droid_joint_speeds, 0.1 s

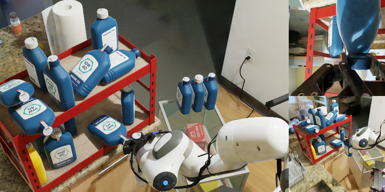R joints -29 -16 21 -149 -95 146 124, 516 -162 229, 53 -70 -48, 79 62 -2, 39. Camera 198 617 1315, 24 -65 -72, -94 -35 0

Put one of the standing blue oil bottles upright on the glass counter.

[-0.21, 0.01, -0.32, -0.11, -0.40, 0.06, 0.23, 1.00]
